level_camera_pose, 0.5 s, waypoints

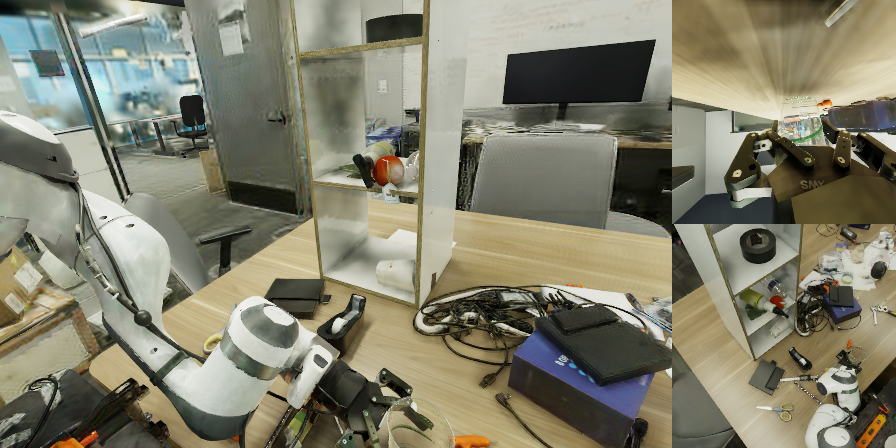R 81 513 306, 77 44 -47, 56 -9 83, 73. Camera 563, -3 41 91, 100 7 0
R520628327577544453556491583073

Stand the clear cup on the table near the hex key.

R517629327575545452557493582073
